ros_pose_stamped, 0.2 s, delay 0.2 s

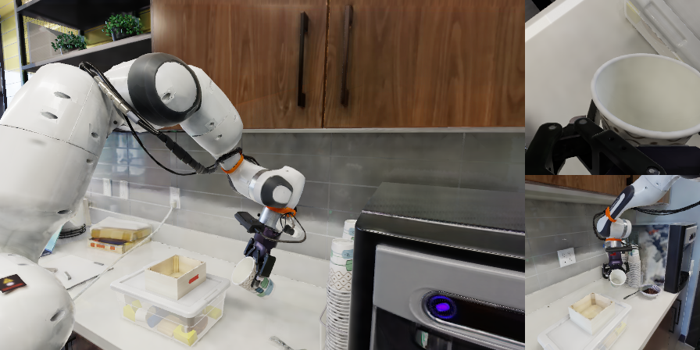R 539 10 167, -33 25 -91, 57 82 2, 81. Camera -71 -420 562, 84 53 -12, 54 -84 2
pose: {position: {x: 0.5388, y: 0.0102, z: 0.1669}, orientation: {x: -0.288, y: -0.934, z: -0.072, w: 0.197}}
gripper: {position: 0.0814}

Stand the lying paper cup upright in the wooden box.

pose: {position: {x: 0.4595, y: 0.0785, z: 0.2469}, orientation: {x: -0.350, y: -0.862, z: -0.137, w: 0.340}}
gripper: {position: 0.0818}
